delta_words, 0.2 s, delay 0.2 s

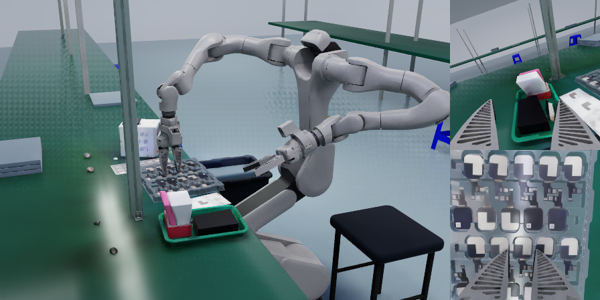R -227 778 1873, 0 100 0, -91 0 -41, 48. L 88 614 1480, -88 34 -33, -24 29 93, 119. Camera 811, 0 34 94, 100 0 0

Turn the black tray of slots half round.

R left 1 up 17 near 1 tipaway 0 close 9
